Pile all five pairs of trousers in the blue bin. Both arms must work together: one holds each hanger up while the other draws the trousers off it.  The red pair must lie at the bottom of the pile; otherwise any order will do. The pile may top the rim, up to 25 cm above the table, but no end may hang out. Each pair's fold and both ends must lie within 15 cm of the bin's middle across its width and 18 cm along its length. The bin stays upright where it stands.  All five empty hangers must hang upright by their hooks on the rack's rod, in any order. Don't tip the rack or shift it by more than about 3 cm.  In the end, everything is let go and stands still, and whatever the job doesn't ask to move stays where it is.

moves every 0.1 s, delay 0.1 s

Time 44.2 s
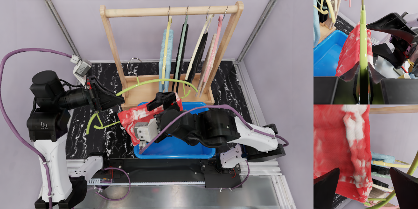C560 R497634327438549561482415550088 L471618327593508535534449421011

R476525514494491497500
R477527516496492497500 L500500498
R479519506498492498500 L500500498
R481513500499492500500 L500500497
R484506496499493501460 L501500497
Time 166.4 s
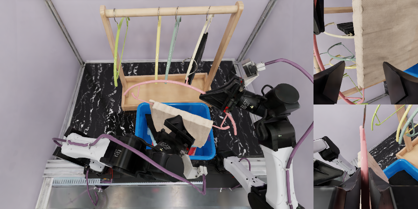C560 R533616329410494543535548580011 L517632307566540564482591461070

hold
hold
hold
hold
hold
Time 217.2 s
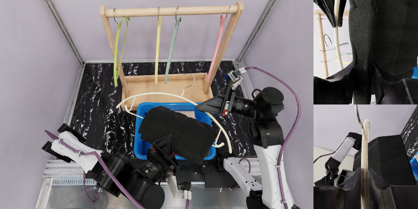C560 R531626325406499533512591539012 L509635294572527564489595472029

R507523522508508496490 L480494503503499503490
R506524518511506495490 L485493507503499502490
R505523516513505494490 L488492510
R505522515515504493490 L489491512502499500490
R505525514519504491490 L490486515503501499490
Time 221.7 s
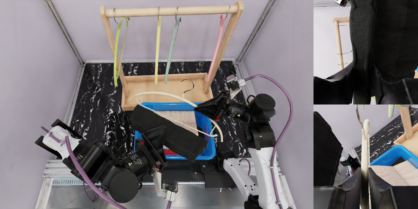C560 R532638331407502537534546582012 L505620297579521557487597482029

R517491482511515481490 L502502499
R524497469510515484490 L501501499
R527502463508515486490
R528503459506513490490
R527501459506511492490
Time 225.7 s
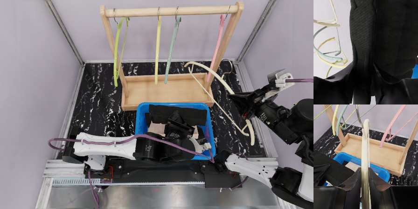C560 R558616332455514588589510544012 L519655332544532584493594468029

R486478529505505504490 L500506535496498497490
R480478528506502503490 L503508534496499496490
R479475530507503504490 L504512538495499497490
R483475537508509504490 L502517540496498498490
R486474540508512504490 L504520536496499498490
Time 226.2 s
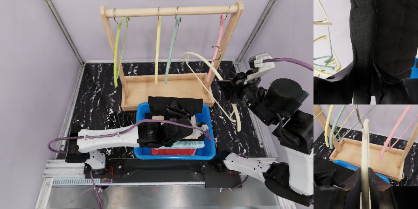C560 R550616346460517590592509539012 L518659346540536584496592462029

R487473538509512505490 L506521529496501498490
R490472538510514505490 L506521521498501497490
R492472538511516506490 L505521515499501496490
R493472536511516506490 L504522510500501496490
R495471536512519506490 L503525507500500496490
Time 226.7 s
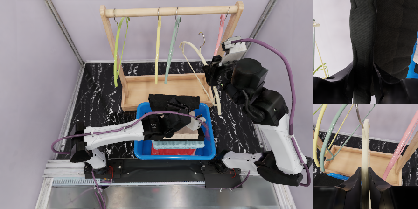C560 R540618364473517595596505527012 L519670353540541582493590458029

R497472538513520506490 L502528508501499495490
R499473531513518506490 L502524508501499495490
R503474531512519506490 L502522507501499495490
R505475532512519505490 L502517506501499494490
R507473536511515504490 L501511492497498493490
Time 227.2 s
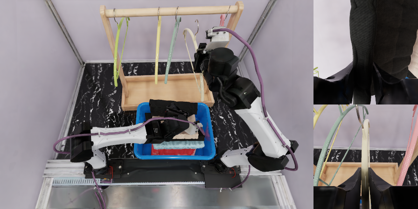C560 R535617378491510599600505508012 L519682353540542581493590457029

R509472539509510504490 L500509478493498495490
R513471531508506503490 L499507467490498496490
R515470523508504504490 L498507460489498498490
R509477514507500503490 L495507460489498499490
R505487515506499502490 L492509463489497499490
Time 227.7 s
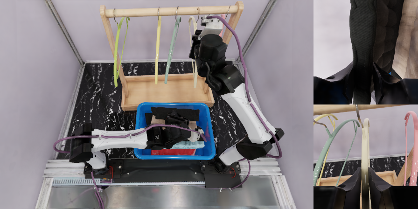C560 R536615392500507600600507499012 L521685341543548577495586449029

R504494515505499501490 L490511469489496500490
R502499515505499501490 L490511474490495500490
R501504515504499500490 L492506485493495499490
R501506515504499500490 L494503493495495499490
R502505511503499500490 L496500498497496499527
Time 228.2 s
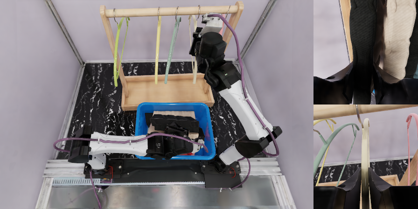C560 R537619398500506600600508500012 L519689331542555572496580441029

R502501508504499500490 L497499500498497499527
R502498503503500500490 L497490488499498500526
R503497500 L496484476
R504497498 L497478469
R504497497 L495472469
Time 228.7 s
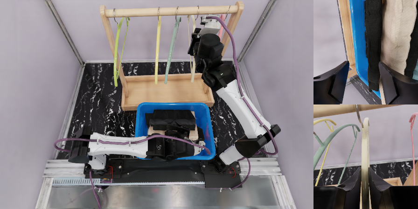C560 R537620401500503600599510500012 L521685325544556570497579439055

R504497497 L490474476502496502500
R504497497 L487476481503495503500
R504497497 L487485490503495504500
R504498498 L487487494504495504500
R503498498 L489487497505495504500
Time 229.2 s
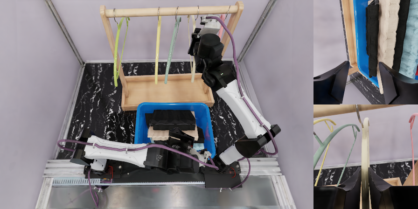C560 R537620401500503600600509500012 L521676315544556571498579439055

R503498498 L491485496506496503500
R502498498 L492485496506497502500
R502498498 L492487498505497502500
R501497498 L492489500505497502500
R501497498 L493489500505497502500
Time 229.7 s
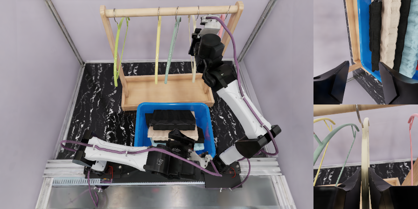C560 R537620401500503600600508500012 L520671312543554573498581442055

R501497499 L494490499505497502500
R501497499 L494489499505497501500
R501497499 L494491500504497501500
R501498499 L494494502504498501500
R500498499 L494496504503498501500
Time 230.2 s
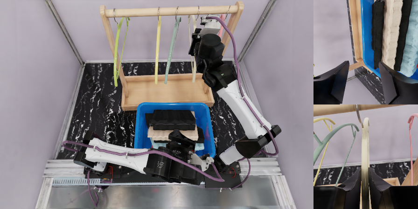C560 R537620401500503600600508500012 L520669311542552574498582443055

R500498499 L495497504503498501500
R500498499 L495497504503498501500
R500498499 L495497504503498501500
R500498499 L496497504503498501500
R500498499 L497498503
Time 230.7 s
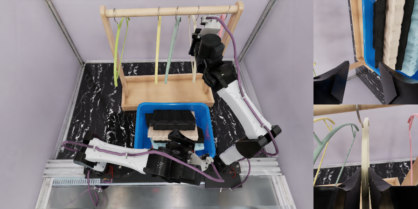C560 R537620401500503600600508500012 L519668311541551575498583445055

L498499502
hold
hold
hold
hold
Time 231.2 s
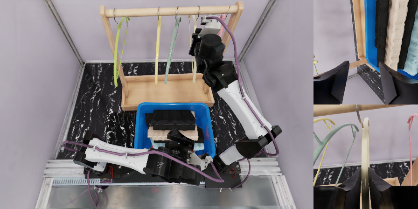C560 R537620400500503600600508500012 L518668312540550577498584446055

R500499500501500500530
R501499500501500500530
R501499501501500500527
hold
R498504503
